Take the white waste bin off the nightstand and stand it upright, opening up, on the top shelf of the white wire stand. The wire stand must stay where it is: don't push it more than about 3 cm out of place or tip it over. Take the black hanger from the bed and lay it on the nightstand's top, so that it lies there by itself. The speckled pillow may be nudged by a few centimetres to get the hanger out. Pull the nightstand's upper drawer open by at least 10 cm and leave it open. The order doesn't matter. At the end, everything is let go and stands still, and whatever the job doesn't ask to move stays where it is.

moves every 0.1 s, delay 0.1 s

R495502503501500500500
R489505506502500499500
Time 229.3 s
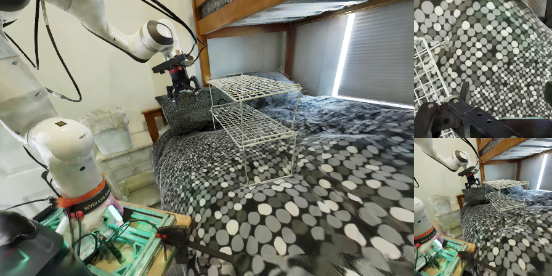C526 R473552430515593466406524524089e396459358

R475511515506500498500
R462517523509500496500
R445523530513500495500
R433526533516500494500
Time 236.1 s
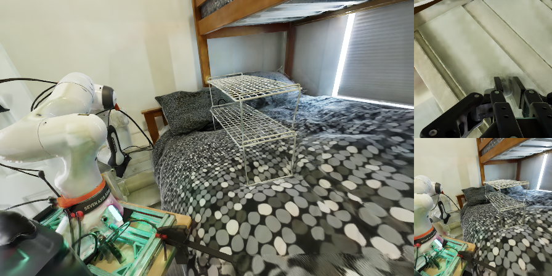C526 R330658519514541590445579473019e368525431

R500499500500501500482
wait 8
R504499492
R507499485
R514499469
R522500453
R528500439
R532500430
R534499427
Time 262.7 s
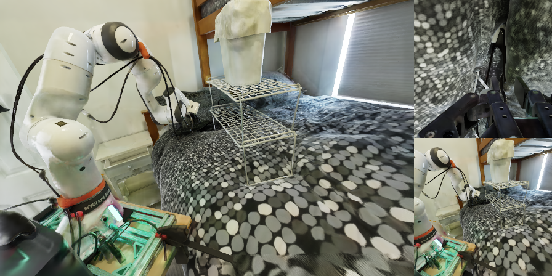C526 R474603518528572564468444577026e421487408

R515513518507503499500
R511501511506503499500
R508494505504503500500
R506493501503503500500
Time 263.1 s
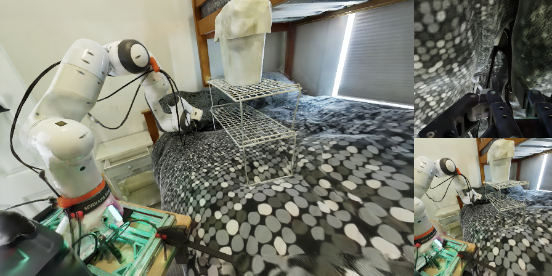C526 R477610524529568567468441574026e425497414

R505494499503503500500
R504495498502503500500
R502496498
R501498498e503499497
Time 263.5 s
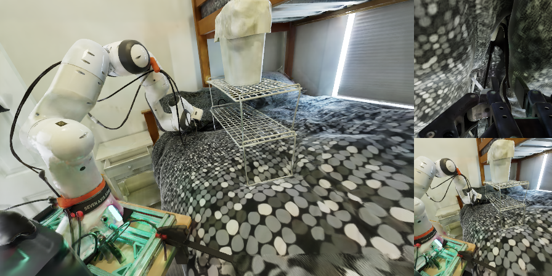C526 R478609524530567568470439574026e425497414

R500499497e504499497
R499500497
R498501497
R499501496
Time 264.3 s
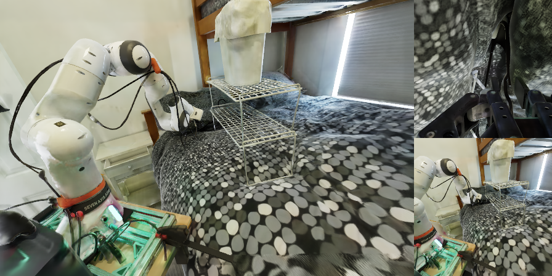C526 R479609524531567568470439574026e425497414

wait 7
R503503503
R505507508
R508512514500499500500
R510517521
R511519526
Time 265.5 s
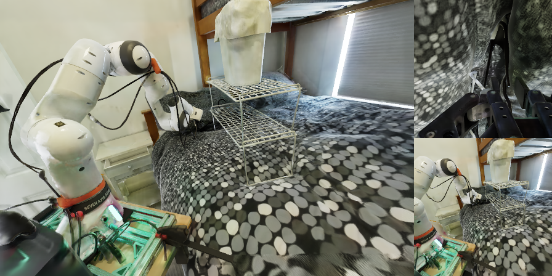C526 R478609524531567568470439573026e426498414

R510519530
R509518532
R509517533
R509518531
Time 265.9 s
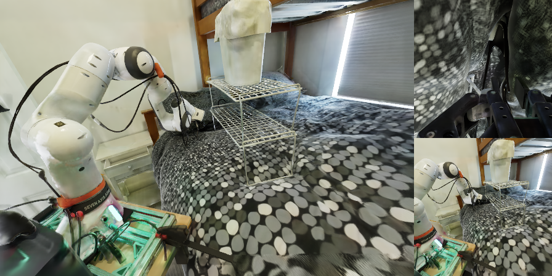C526 R480612529531567568470439573026e427502416

R509519529
R509521527
R509522527
R508522527
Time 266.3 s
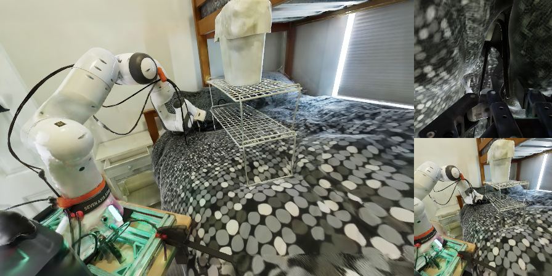C526 R482614534531567568470439573026e428507418

R507521526
R504517523
R502513520
R501510517
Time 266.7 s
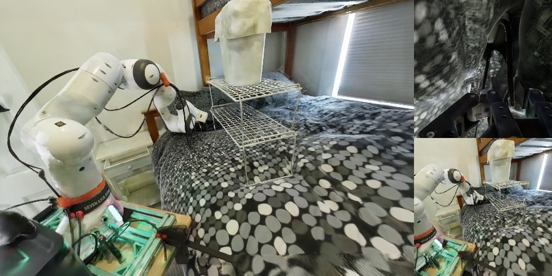C526 R484618537531567568470439573026e428511420

R501507514
R501506513
R501506512
R501504512500500500475
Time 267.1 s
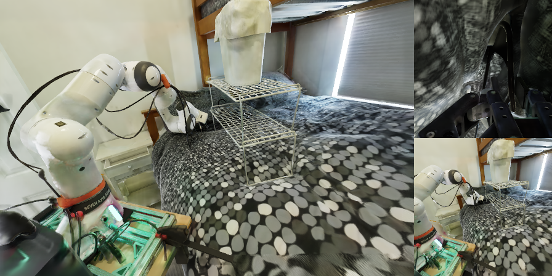C526 R484620538530567568470439574026e429513421

R502502510501500500475
R502501506501500500478
R501503501500500500488
R501504498499500500492
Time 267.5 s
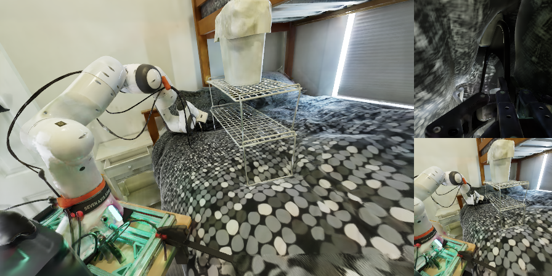C526 R484619542530566569469439573008e428515422

R501504497499500500492
R500503497499500500492
R500503497
R500503497
R500503497
R500503497
R500503497
R500503497
R500503497
R500502497
R500502497
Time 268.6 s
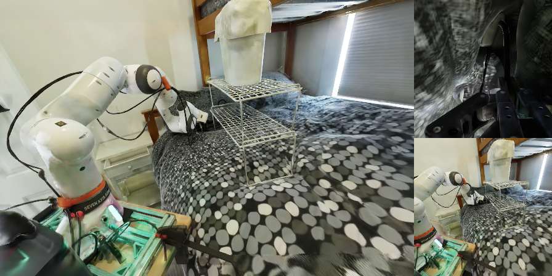C526 R484620541530566568469439573008e428516422

R500502498
R500502498
R499502498
R499502498
R499501498
R499501498
R499501498
R499501498
R499501498
R499501498
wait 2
R498498497498498500493
R497496496496497499493
R496492494492493497493
R494487492489490495493
R492482490487488493493
R491477489486487492493
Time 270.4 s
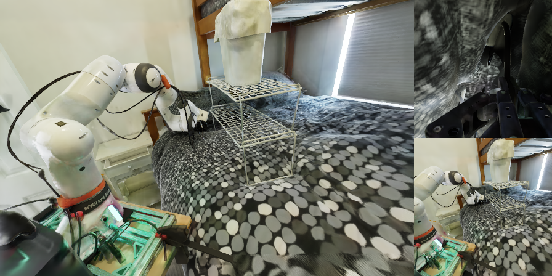C526 R484620541529570565463445575007e428514421

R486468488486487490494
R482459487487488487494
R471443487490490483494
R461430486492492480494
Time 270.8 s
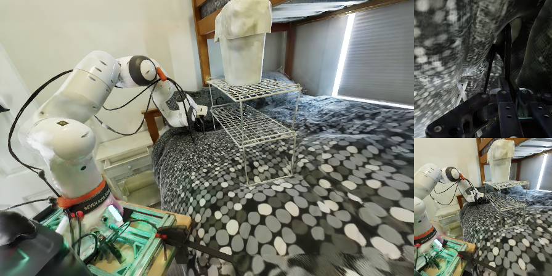C526 R482617538529576558451460577007e423507421

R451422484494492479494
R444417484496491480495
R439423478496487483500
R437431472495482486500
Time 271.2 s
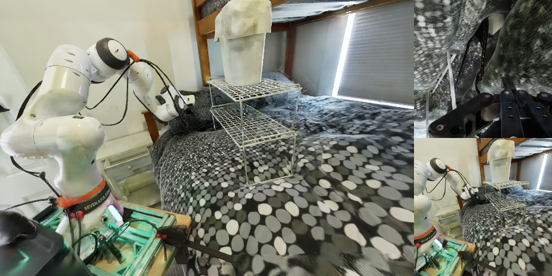C526 R468597535543572555435483574001e398494420

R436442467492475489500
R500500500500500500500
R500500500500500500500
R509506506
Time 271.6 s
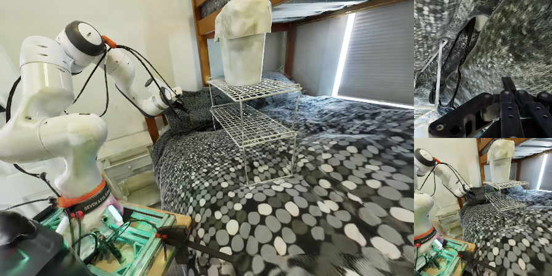C526 R458588530542572555427491568001e388485414

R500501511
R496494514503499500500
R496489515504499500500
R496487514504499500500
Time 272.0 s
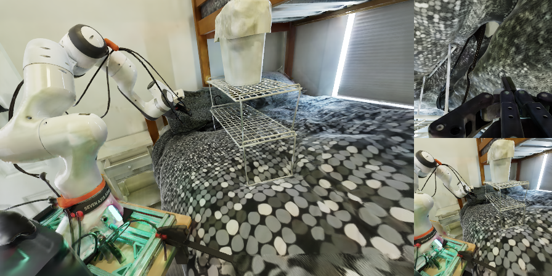C526 R461592529544573552428493569001e388487416

R496488513504498500500
R495490511503498500500
R496494507
R496497504
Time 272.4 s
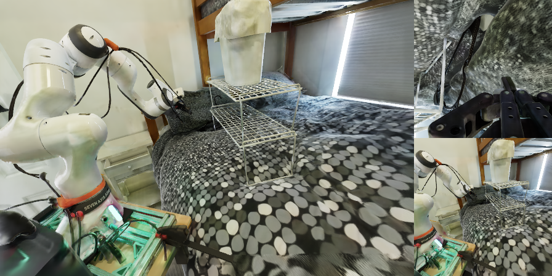C526 R460590532543572554428492569001e388487416

R498499501
hold
hold
R501500498
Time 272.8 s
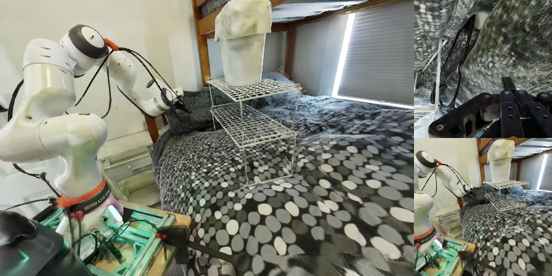C526 R459589533543571555428491568001e388487416

R501501498
hold
hold
hold
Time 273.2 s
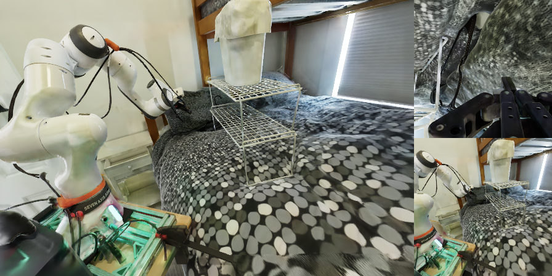C526 R460589533543571556427491568001e388487416

hold
R500499499499499499528
R501498500497497497528
R504495501493493493525
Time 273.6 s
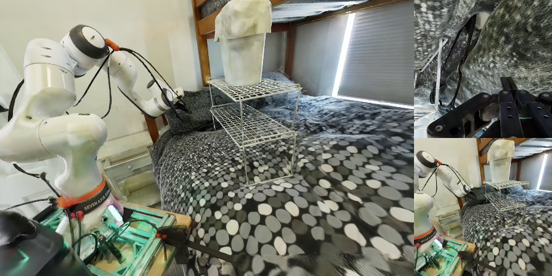C526 R460590533543571556427492567008e388487416

R506493503489490489515
R509489505484485484506
R513485507479482479500
R517482508476478475500
